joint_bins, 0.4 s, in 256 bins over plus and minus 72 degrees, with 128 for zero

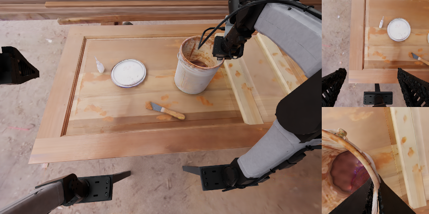R joints 0 112 101 -59 8 12, 455 -291 156, 33 -14 -93, -25 -97 5, 7. L joints 12 76 98 -84 6 9, 275 313 314, 47 0 -88, 1 -100 1, 94. Camera 67 1 558, 40 -6 -92, -8 -100 3

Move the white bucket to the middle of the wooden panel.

128 128 128 127 128 128 0 128 128 128 128 128 128 255
